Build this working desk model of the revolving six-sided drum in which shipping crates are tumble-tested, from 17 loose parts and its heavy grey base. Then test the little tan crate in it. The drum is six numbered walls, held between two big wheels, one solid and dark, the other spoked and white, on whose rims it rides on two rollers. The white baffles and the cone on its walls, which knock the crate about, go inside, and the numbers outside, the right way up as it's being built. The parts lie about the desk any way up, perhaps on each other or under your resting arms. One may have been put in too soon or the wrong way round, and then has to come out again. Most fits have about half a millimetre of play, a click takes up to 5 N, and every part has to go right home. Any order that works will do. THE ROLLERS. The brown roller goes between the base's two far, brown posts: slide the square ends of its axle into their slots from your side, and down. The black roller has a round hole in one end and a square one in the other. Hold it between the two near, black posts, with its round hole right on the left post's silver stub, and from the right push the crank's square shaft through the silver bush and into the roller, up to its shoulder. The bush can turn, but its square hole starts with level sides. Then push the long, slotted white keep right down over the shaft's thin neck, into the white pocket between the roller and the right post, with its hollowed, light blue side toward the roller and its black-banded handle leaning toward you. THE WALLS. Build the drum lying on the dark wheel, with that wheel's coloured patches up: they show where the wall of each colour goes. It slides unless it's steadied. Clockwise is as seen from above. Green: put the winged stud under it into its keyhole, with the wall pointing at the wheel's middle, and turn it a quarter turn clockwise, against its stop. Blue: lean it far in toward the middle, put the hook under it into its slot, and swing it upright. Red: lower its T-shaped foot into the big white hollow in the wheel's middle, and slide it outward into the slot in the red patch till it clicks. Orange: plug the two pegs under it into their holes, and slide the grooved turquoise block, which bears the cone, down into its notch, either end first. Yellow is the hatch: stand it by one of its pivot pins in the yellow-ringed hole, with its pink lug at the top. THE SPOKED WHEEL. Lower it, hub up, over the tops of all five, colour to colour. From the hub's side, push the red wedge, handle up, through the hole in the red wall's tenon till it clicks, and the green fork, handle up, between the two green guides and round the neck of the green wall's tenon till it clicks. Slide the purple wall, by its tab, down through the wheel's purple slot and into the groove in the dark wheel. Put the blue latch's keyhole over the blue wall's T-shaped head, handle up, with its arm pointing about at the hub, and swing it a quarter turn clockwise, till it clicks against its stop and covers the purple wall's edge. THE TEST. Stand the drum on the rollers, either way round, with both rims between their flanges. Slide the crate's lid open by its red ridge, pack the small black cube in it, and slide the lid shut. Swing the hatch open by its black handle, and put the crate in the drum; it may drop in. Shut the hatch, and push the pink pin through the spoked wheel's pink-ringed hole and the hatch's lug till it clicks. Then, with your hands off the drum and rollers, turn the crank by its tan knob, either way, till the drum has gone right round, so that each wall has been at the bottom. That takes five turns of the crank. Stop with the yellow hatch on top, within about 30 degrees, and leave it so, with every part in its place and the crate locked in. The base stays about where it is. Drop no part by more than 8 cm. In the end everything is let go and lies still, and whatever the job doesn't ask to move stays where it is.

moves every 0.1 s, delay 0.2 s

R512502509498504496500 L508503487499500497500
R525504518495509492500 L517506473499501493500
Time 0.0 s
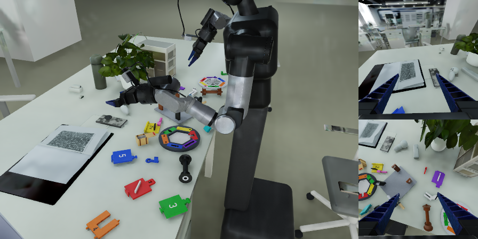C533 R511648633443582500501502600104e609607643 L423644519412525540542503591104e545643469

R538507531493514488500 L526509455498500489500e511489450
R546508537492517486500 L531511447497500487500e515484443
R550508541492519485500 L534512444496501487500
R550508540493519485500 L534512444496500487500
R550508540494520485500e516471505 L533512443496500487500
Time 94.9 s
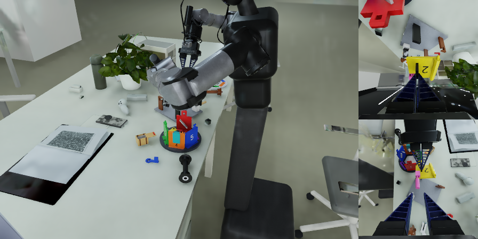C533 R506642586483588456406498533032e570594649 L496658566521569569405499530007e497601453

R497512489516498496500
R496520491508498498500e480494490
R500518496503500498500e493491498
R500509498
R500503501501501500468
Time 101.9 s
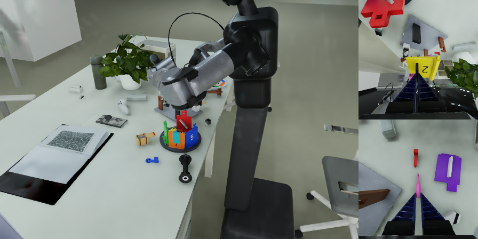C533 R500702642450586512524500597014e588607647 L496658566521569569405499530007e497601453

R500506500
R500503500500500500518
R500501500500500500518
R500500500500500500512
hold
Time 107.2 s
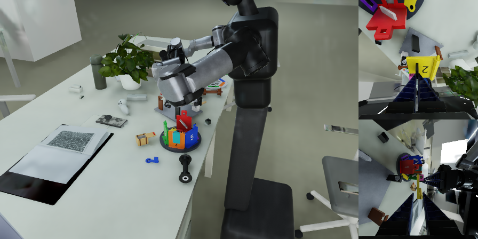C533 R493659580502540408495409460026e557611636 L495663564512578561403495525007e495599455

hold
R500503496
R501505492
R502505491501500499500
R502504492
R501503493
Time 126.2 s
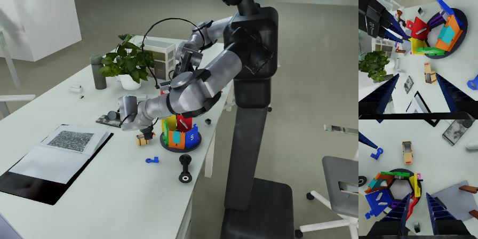C533 R490674547467593487463500593045e531600615 L466673511522561576520574436102e507598437

R527501557501501493500e534500544
R529506558501502493500
R527505558501502493500
R529505557501502493500
R527505558501502493500
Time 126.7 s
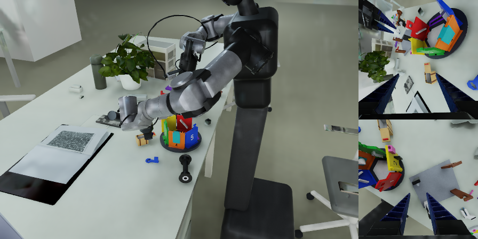C533 R504674577479597491465501594045e546595636 L466673511522561576520574436102e507598437

R528506558501502493500
R527505559502503494500e542488522
R528506559502502493500e540488518
R528507559502502493500
R526508560502503494500
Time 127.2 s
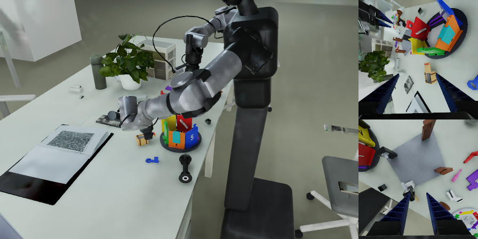C533 R518677607492599494467503594045e565587650 L466673511522561576520574436102e507598437

R527508560502503493500
R527509561503503493500
R527510560503503493500
R529512560502503493500
R528511561502504493500e514501501
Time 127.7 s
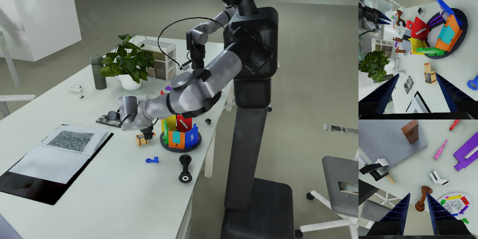C533 R531682638503600499470502595045e578580654 L466673511522561576520574436102e507598437

R529512561503504493500e511506500
R527512559503503493500
R528514558503503493500
R528516559503503493500
R529518558502503493500
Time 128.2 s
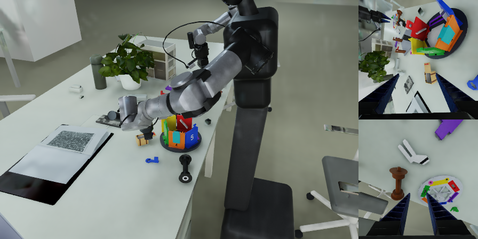C533 R544688668515599503473502596045e582583654 L466673511522561576520574436102e507598437

R528518558502504493500
R521512542503503495500
R512506525502503497500
R504503510
R501501503
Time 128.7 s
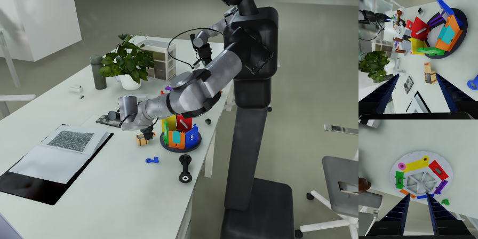C533 R556695692525597505476501597045e577591652 L466673511522561576520574436102e507598437

hold
hold
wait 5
R502506500
R503512500500499501500
R504515500
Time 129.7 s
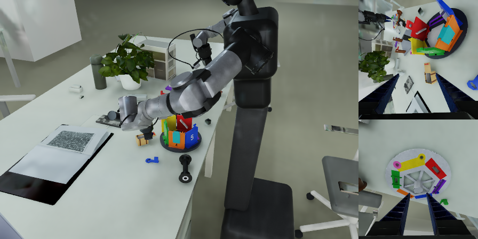C533 R556697692525597505477501597045e575593651 L466673511522561576520574436102e507598437

R505513500
R504512500
R504510501
R504510502
R504509502
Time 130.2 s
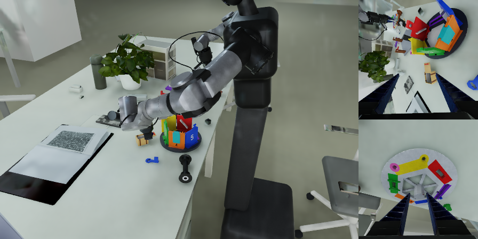C533 R557702692525597505476501597045e575597650 L466673511522561576520574436102e507598437

R503506501
R502502501501500500467
R501501501501500500467
R501500501500500500479
R501500501500500500486
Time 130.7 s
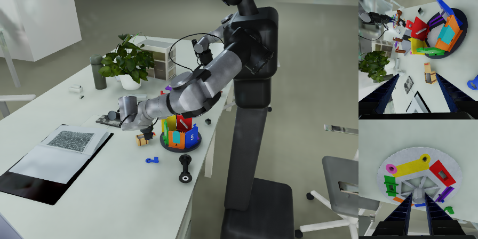C533 R558705692524597506477500597028e574599649 L466673511522561576520574436102e507598437

R501500501500500500486
R500500500500500500486
R500494500
R500488500
R500484501
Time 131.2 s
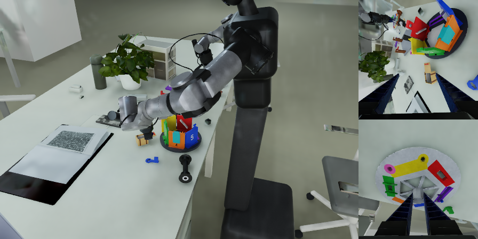C533 R558704692525597505476500597028e575597650 L466673511522561576520574436102e507598437

R499484500
R499485500
R499491500
R499496500
hold
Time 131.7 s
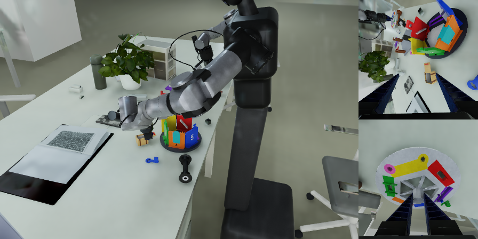C533 R558698692525597506476500597028e578593652 L466673511522561576520574436102e507598437

hold
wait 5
R496490489500502500490 L503501494497498495500
R492479477500505501490 L505502489493496489500
R485470462500507501490 L506503482490494484500
R482467452500508501490 L507503479488493481500
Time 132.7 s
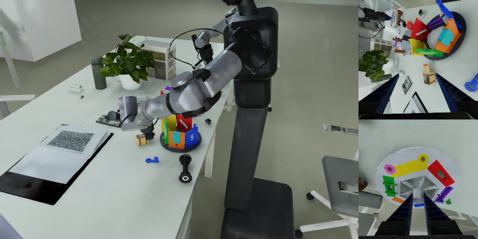C533 R557693688524597505481500598028e579589653 L467674509525562574528569433102e506597437

R477474443499509502490 L508505476486492480500
R477482440499510503490 L508504477485491480500
R477486438499511502490 L508505478485491481500
R477485440500511502490 L508504478485492482500
R476486439499510502490 L505503484489494487500
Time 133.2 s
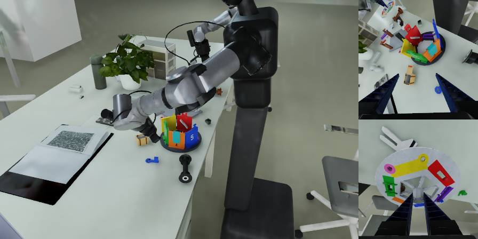C533 R548681661523597500503499600028e581580655 L472676498538567563559535427102e502595440

R476486438499510501490e488513498 L502502491494497492500
R476486438499511501490e485518496 L501501496497499497500
R476486438499511502490
R477487439499511502490
R476488437499511502490
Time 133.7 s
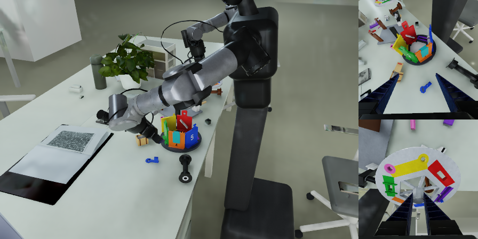C533 R537674630521598495526499596028e574585653 L474677494544568558567518428102e500595443

R477489437499511501490
R477489438499511501490
R478490438499511500490
R479490438499511500490
R478490438498511500490
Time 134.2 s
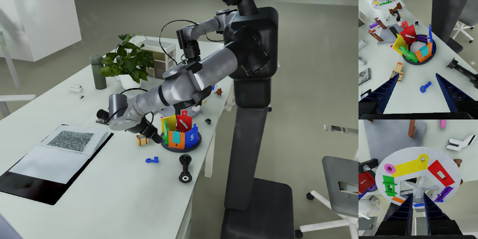C533 R526668598518598490548500588028e559592645 L474677494544569558567518428102e500594443

R478490440499512500490
R478490440499512500490
R478491439499512500490e462498466
R477493439499512500490e464496462
R477494439499512499490
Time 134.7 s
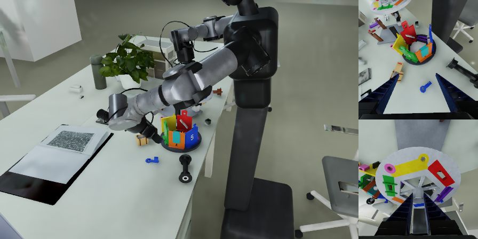C533 R515663567515598484568501574028e540598630 L474677494544569558567518428102e500594443

R478498438499512499490
R477501439499512499490
R479511441499512499490
R479519443499512499490
R487520462500508499490
